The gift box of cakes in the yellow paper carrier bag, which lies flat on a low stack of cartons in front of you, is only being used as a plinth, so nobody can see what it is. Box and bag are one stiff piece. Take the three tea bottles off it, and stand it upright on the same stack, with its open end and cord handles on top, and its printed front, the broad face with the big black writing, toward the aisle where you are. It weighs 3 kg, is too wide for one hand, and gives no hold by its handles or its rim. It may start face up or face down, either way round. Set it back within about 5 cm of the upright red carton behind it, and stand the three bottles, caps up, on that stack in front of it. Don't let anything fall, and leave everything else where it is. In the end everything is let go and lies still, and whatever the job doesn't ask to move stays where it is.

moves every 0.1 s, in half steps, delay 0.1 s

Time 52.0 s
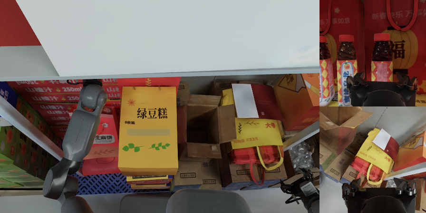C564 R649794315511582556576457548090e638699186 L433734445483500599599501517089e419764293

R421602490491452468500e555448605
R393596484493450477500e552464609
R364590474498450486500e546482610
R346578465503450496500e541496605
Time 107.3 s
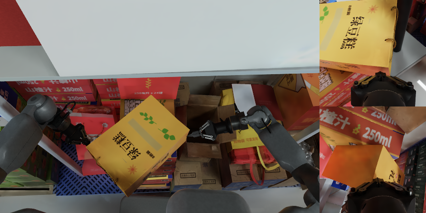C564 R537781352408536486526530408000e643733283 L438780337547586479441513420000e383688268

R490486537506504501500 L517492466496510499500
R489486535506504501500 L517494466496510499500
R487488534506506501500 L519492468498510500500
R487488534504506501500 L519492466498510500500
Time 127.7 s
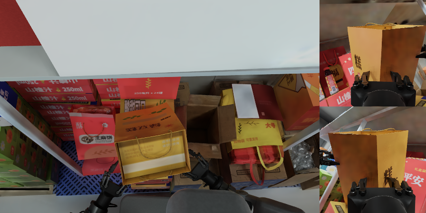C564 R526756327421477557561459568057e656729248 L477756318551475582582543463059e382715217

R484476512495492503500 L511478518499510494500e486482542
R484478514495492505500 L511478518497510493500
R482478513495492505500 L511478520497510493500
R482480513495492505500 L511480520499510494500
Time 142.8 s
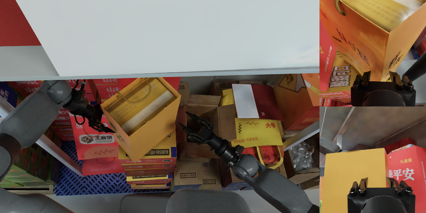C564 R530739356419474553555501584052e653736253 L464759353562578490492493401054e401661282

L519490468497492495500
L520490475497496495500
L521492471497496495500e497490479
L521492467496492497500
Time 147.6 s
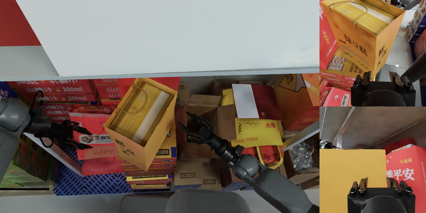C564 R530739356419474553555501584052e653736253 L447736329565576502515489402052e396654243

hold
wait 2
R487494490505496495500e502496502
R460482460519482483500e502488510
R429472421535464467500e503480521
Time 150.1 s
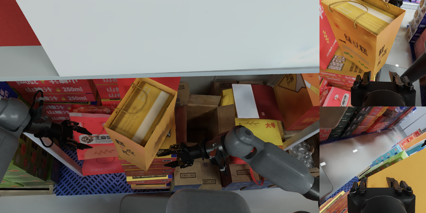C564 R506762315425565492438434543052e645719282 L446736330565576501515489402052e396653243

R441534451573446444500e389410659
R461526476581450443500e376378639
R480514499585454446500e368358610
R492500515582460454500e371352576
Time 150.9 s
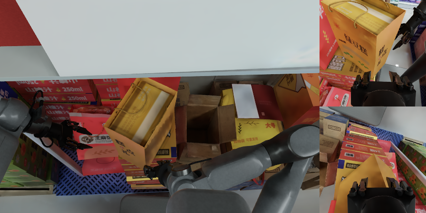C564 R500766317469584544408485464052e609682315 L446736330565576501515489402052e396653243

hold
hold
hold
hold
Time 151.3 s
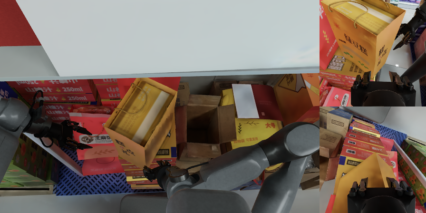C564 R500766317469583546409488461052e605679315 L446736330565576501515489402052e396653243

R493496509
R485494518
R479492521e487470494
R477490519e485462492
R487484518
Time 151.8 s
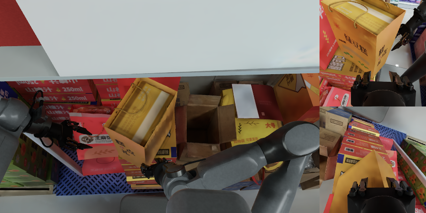C564 R497765320470583546409488461052e604677315 L446736330565576501515489402052e396653243

R490482513
R491478509
R491478509e498470486
R492478511e503468482
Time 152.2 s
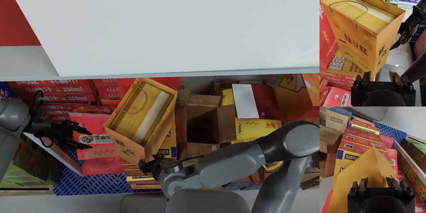C564 R495762322470584546409488461052e603672313 L446736330565576501515489402052e396653243

R498478516
R501478518
R502474525
R503470531504500503500
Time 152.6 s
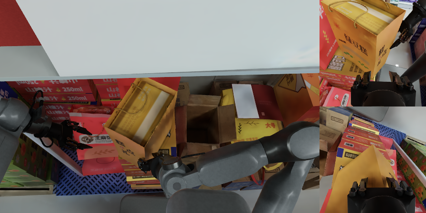C564 R495759323470584544409489460052e604669311 L446736330565576501515489402052e396653243

R503466537e519482479
R510466540506502503500e526482476
R520470539508500501500
R527474538510498499500
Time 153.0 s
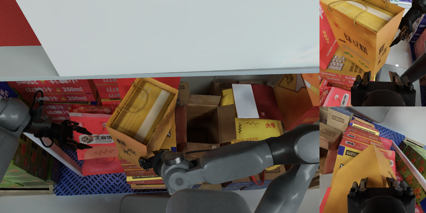C564 R497756324468585543411489456052e608667308 L446736330565576501515489402052e396653243

R533480535510496499500
R524484530508500501500
R526482532508500501500
R528482532510496499500
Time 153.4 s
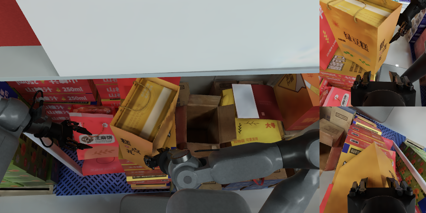C564 R501756325467584543413491451053e614668305 L446736330565576501515489402052e396653243

R524482532510500499500
R524482532508500499500
R528480532508496499500
R522482532508500501500
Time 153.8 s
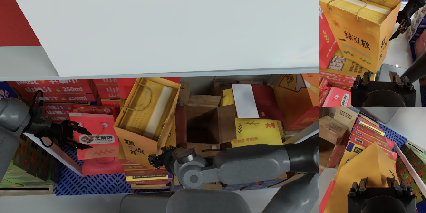C564 R505755326466584542416494446053e620669302 L446736330565576501515489402052e396653243

R521480535510502503500
R527480536510498501500
R523482534508500501500
R523480536508500501500
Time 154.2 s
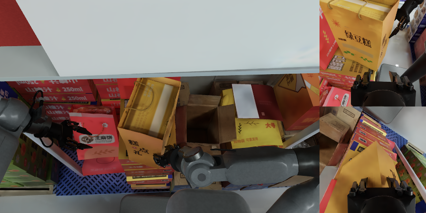C564 R509755327465584542418494443053e625671298 L446736330565576501515489402052e396653243

R527480538508498501500
R521480535508502503500
R523480536508502501500
R527482536508496499500
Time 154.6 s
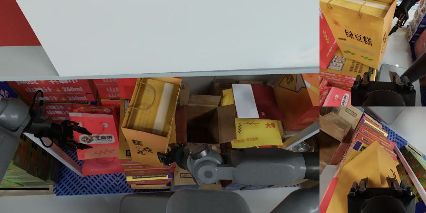C564 R513754329464583541421495439053e631674294 L446736330565576501515489402052e396653243

R521482535508500501500
R522480540508502503500
R526478542508500501500
R523480538508502503500
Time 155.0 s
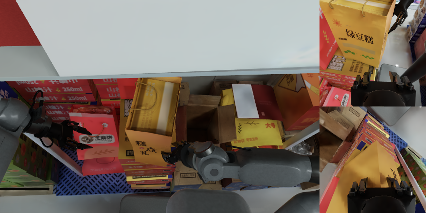C564 R516754330462584540423496436053e634676291 L446736330565576501515489402052e396653243

R522478542508504503500
R528480545510502501500e523502469
R520482539508502503500e516494474
R526478544510504501500
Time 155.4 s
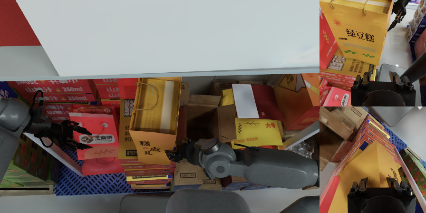C564 R519753331460583539426496433053e639678287 L446736330565576501515489402052e396653243

R529476547510502501500
R523478546508504501500
R524478544508504503500
R528480545510500501500e517498470
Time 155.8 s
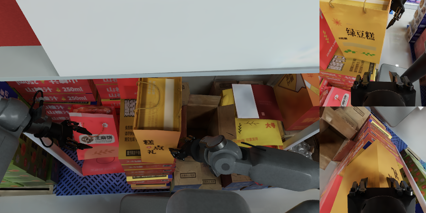C564 R522753333460583539427497432053e642679283 L446736330565576501515489402052e396653243

R527482534508504501500e515490466
R525484522508506501500
R517486511508506501500
R514492502506504501500e510492473
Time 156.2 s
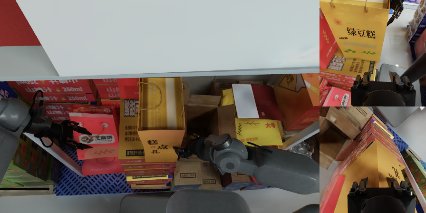C564 R526752334460582540428498431053e644679279 L446736330565576501515489402052e396653243

R509490507506504501500e505484479
R509488507506502501500
R510492501
R510496499
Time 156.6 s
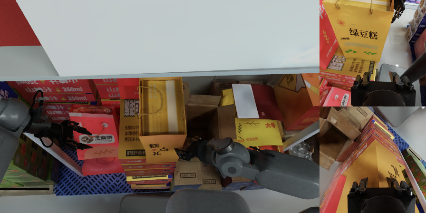C564 R528752333460582541427499432053e645677275 L446736330565576501515489402052e396653243

R511498496e506488475
R513500492e506484473
R511500492
R509500491
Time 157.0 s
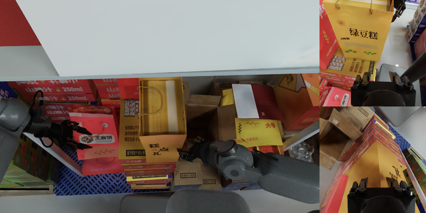C564 R530752332460581543426499432052e646676272 L446736330565576501515489402052e396653243

R508500489
R505500493e503488480
R505498493e501482478
R507496493
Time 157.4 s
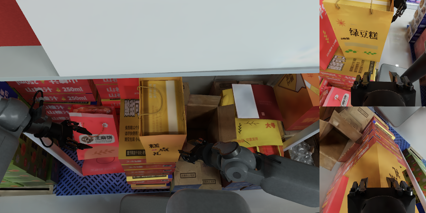C564 R532752331460581542426499432052e647676269 L446736330565576501515489402052e396653243

R507496493
R505496491
R505496491e502486476
R505496491e500482474
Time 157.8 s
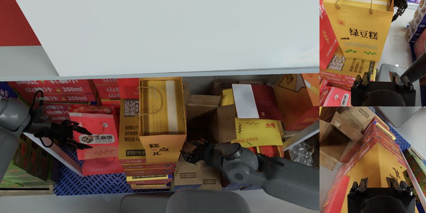C564 R533751330460581542426499432052e648675266 L446736330565576501515489402052e396653243

R509494493
R507494493
R505496491
R501498492e498488484
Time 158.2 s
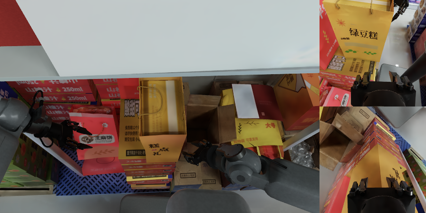C564 R534750329460581543426500432052e648673263 L446736330565576501515489402052e396653243

R499500496e496486487
hold
hold
hold
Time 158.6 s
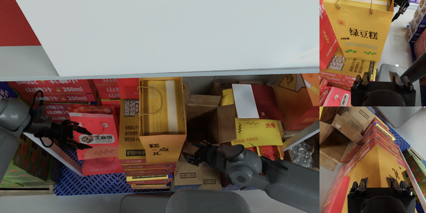C564 R534750328460581543426499432052e648673261 L446736330565576501515489402052e396653243

hold
R499500496497502504500e505510497
R497496493492510513500e515528492
R495490491482518526500e527554484
R494484487472526536500e534576475
R499478490465532543500e538594465
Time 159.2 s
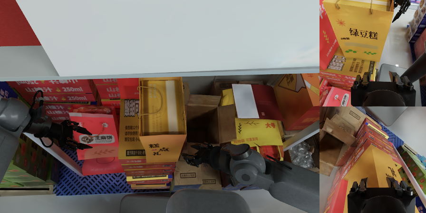C564 R533749326454580539422485439052e651679259 L446736330565576501515489402052e396653243

R506472489458536548500e535606453
R514468490456540552500e531612440
R519466493456538552500e523610429
R527466492456536550500e514602423
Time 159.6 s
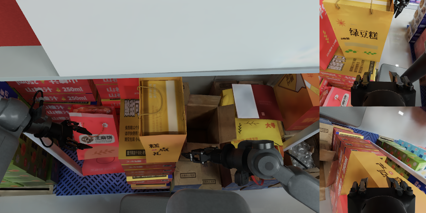C564 R534743322435570528424440473052e657700248 L446736330565576501515489402052e396653243

R533466495459532544500e504588422
R533472495466528537500e499570427
R531478498475522529500e495554439
R520486499485514518500e496534459
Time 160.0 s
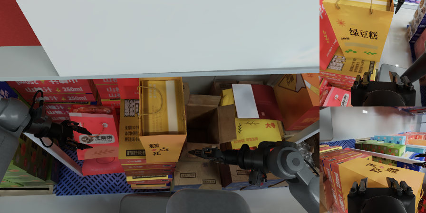C564 R539737319422558525441419503052e658713236 L446736330565576501515489402052e396653243

R512494504495506509500e497514481
R506498503
R504498503
hold
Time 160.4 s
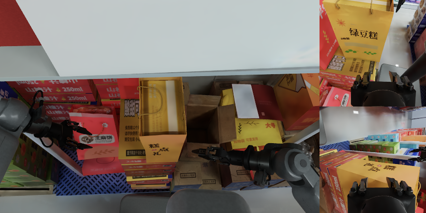C564 R540736320421556526444417506052e658717232 L446736330565576501515489402052e397653243

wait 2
L497500504500502502500e501498506
L496502516503506507500e503494519
L493506531506510511500e509490536
L493508547508516515500e514488555
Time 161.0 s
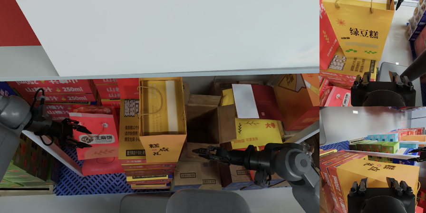C564 R541736320421555526444417506052e658717232 L446736333562578501512491401052e398652248

L495512562509522520500e517488573
L503514575511526522500e521492588
L516518585511530520500e524500599
L531524594511534518500e528510609
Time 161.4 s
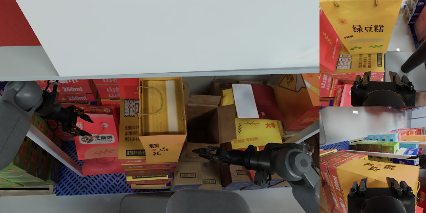C564 R541736320421555526444417506052e658717232 L445739345551586497497498400052e401651261

L546532596512538514500e529522616
L564540597513540508500e531534618
L577548592512538504500e533548618
L589554584510536499500e532560612
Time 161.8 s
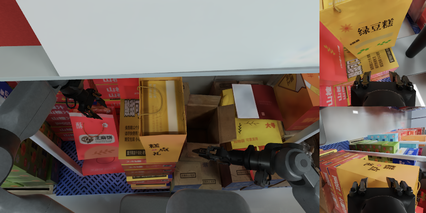C564 R541736320421555526444417506052e658717232 L455746364541591493470506405052e407656283

L594558575507534495500e531570604
L594560563505528491500e531576594
L586558549503524490500e527576577
L577552540504520488500e523572562
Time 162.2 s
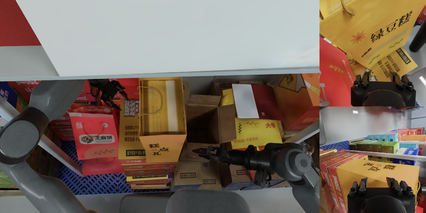C564 R541736320421555526444417506052e658717232 L473757378542590488450512414052e413669303

L564546530502516488500e519564547
L545536521501510492500e513550532
L527520512501504496500e508530517
L512506504e501510506
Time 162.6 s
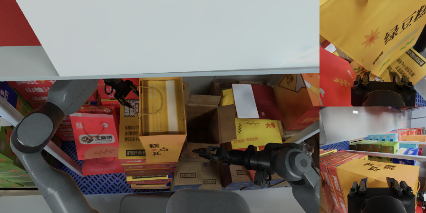C564 R541736320421555526444417506052e658717232 L485766383546588485442516420052e417680312

hold
hold
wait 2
L512498500
L523496497
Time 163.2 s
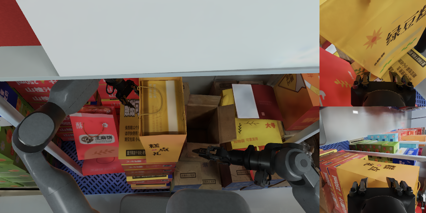C564 R541736320421555526444417506052e658717232 L486766383546587485442517420052e417681313

L531494497
L531492497
L533486495
L537480493e520476503
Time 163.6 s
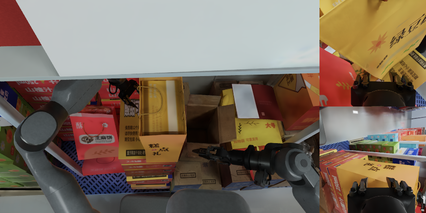C564 R541736320421555526444417506052e658717232 L489766384545588486443516419051e419680314

L536476491e520472501
L532472489501506496500
L526474488
L526472486
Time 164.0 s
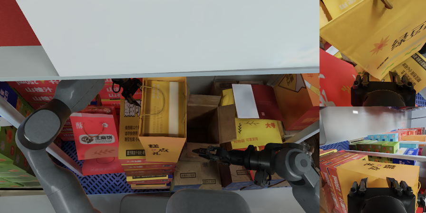C564 R541736320421555526444417506052e658717232 L492763384546588486443517419052e422677314

L529470480
L530468474497504495500
L530466472497504495500e509470491
L526470472e510468489
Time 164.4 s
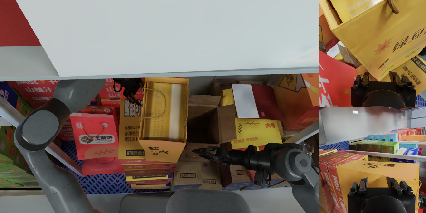C564 R541736320421555526444417506052e658717232 L494758382547587486444517419052e421674313

L510480471494500497500
L498488471489494492500
L488492472485494492500
L482496471485494492500
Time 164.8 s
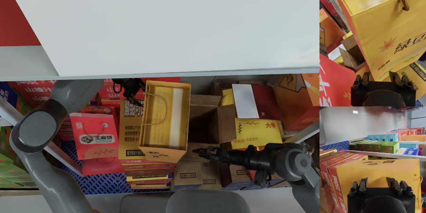C564 R541736320421555526444417506052e658717232 L494755379551585484448515416053e420672310

L484496471487492492500
L480498471487492494500e484496485
L484496469487494492500e486492486
L487496466489494492500
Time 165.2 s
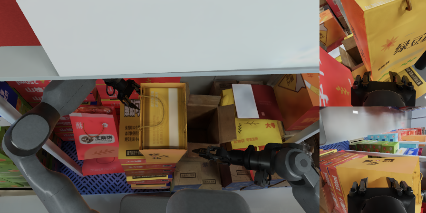C564 R541736320421555526444417506052e658717232 L490754376556581482454512412053e416673308

L485498465489494492500
L487496466487494492500
L489496466487494492500
L487496466489494492500
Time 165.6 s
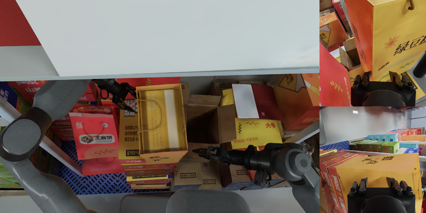C564 R541736320421555526444417506052e658717232 L486754372562576481461508408053e411674304

L485496463489494490500
L487496464490492488500e478496474
L489496462490492488500e478496474
L489498464489494490500
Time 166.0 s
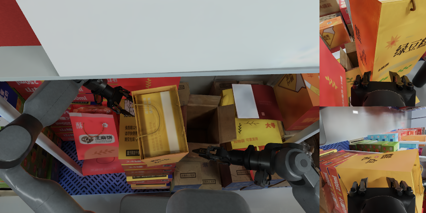C564 R541736320421555526444417506052e658717232 L483752368568570481468506405053e406675299

L489500466489492490500
L483496475491490491500
L482496483493492491500
L481498493497496495500
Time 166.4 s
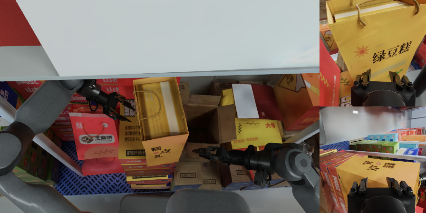C564 R541736320421555526444417506052e658717232 L481752362574564481474501403052e401676295

L480502501
L479504507
L483504504
L483506504
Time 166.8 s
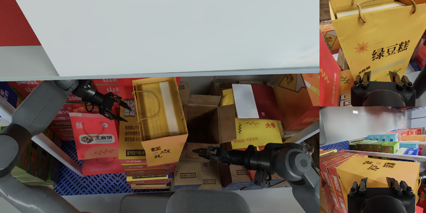C564 R541736320421555526444417506052e658717232 L477752362575563481475501403052e399677294

L483506504e506494503
L483506506e507492505
L485502504
L485496504
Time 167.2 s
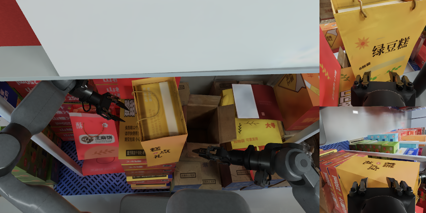C564 R541736320421555526444417506052e658717232 L474754363575563481475500403052e400677294

L485498504
L485498504
L488500502
L492500501
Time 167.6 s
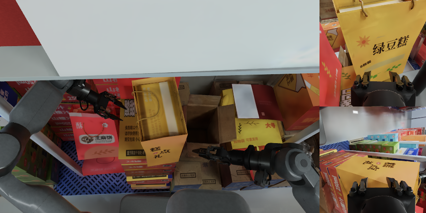C564 R541736320421555526444417506052e658717232 L472753364575563481475501403052e400677294

L492500499
L490498501e506490501
L490498501e508488501
L490496502
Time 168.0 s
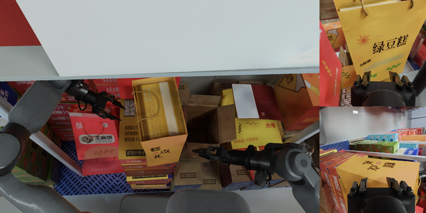C564 R541736320421555526444417506052e658717232 L471753364575563481475500403052e400676294

L490494501
L490494502
L491494503
L491494503
